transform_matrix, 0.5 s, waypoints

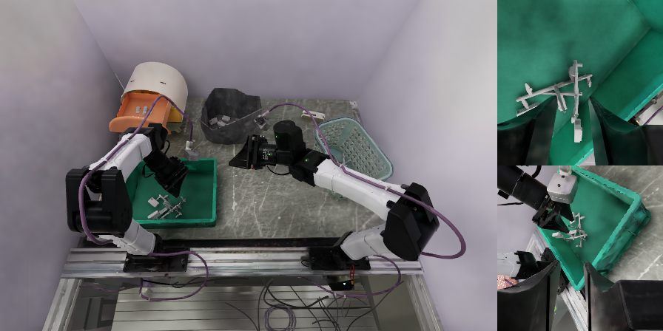R 259 48 230, 34 87 -36, 49 -49 -72, 29. L 222 261 93, -11 -37 -92, -71 -63 33, 38. Camera -125 37 852, 51 -4 -86, -1 -100 4
right matrix: 0.804 0.487 0.341 0.259 -0.070 -0.491 0.868 0.048 0.590 -0.722 -0.361 0.230; gripper: 0.029
left matrix: 0.700 -0.706 -0.105 0.222 -0.687 -0.627 -0.366 0.261 0.192 0.329 -0.925 0.093; gripper: 0.038

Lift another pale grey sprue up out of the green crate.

right matrix: 0.807 0.487 0.333 0.259 -0.064 -0.489 0.870 0.049 0.587 -0.723 -0.364 0.230; gripper: 0.030
left matrix: 0.705 -0.703 -0.096 0.219 -0.683 -0.636 -0.360 0.245 0.192 0.320 -0.928 0.057
